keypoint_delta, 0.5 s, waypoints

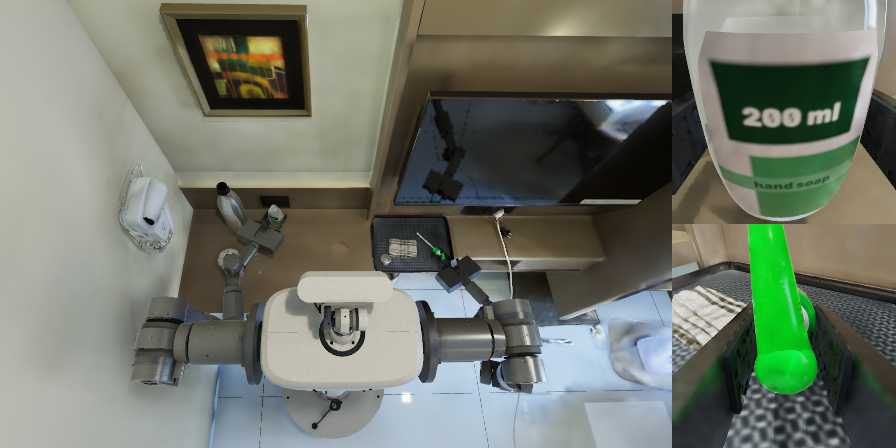R 470 1460 610, -50 26 83, 86 0 51, 27. L -218 1377 745, 42 17 89, 90 0 -43, 66. Camera 1461, 2 89 45, 100 -2 0

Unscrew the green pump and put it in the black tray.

R501526499508500505490500495 L502515501469500515531499486
